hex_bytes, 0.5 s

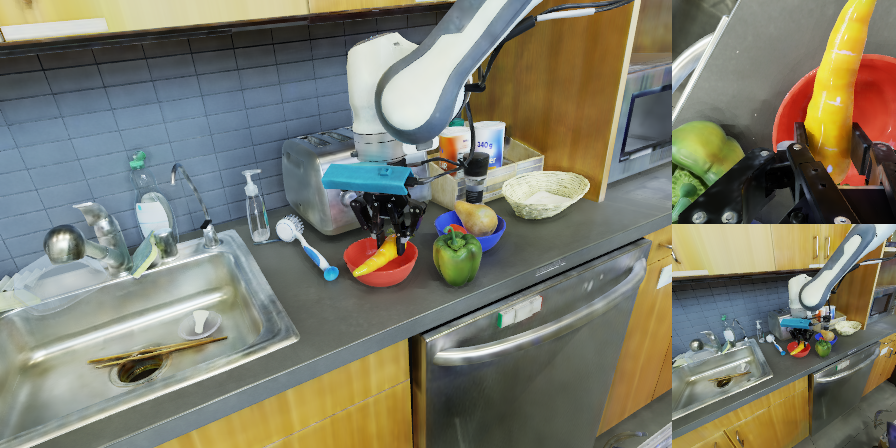R 63 350 637, 3 100 1, -85 2 52, 34. Camera 423, -5 42 91, 99 11 0

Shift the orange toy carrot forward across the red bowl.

7FB8048077F87FF804FEF
